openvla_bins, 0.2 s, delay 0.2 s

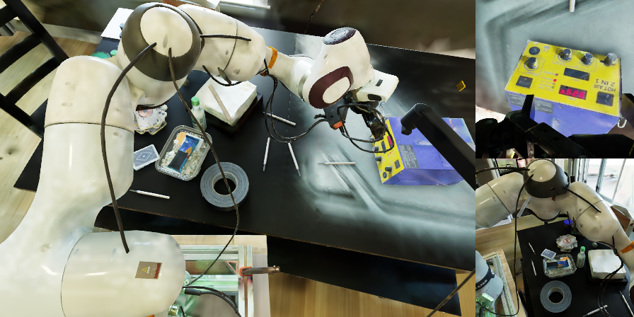R 417 -89 772, 56 54 63, -2 -75 66, 89. Camera 809, 4 -44 -90

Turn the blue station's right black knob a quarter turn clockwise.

128 131 134 123 128 129 225
